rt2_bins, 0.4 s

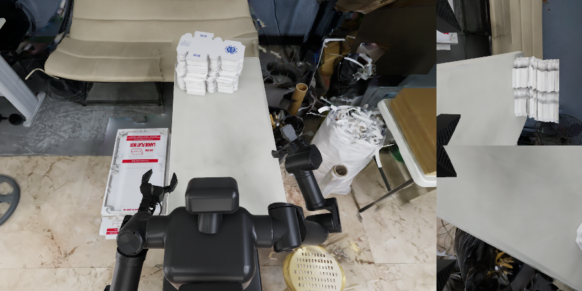R 502 -366 119, 55 19 -81, 53 -84 16, 108. L 373 230 118, 95 -16 -27, -17 -99 -1, 108. Camera -190 -10 1261, 52 -2 -85, -2 -100 1

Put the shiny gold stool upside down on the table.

0 120 107 124 87 168 158 0 128 128 128 128 128 128 0
